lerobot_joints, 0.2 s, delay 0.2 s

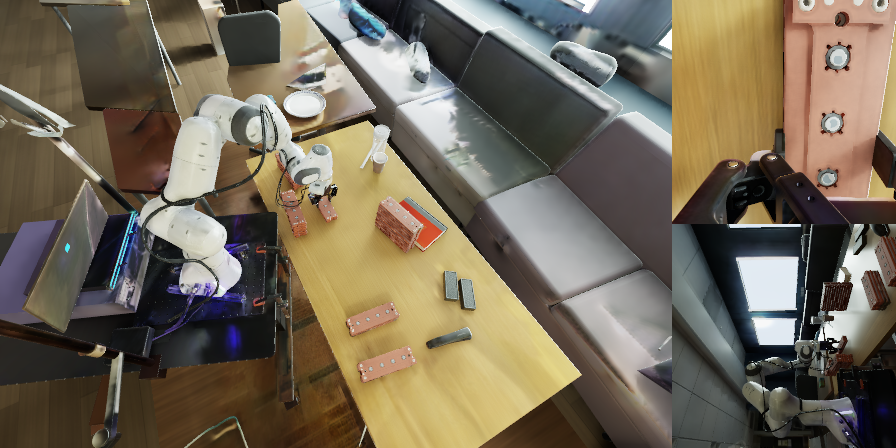R joints 58 44 -13 -120 26 161 91, 408 367 24, -1 0 -100, 93 36 0, 61. Camera 379 -481 1173, 6 53 -84, 100 -10 1
{"j1.pos": 58.2, "j2.pos": 44.2, "j3.pos": -13.1, "j4.pos": -120.2, "j5.pos": 26.5, "j6.pos": 160.8, "j7.pos": 91.0, "grip.pos": 69}

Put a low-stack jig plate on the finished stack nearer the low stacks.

{"j1.pos": 58.3, "j2.pos": 38.3, "j3.pos": -15.3, "j4.pos": -124.9, "j5.pos": 25.4, "j6.pos": 159.3, "j7.pos": 89.4, "grip.pos": 23}
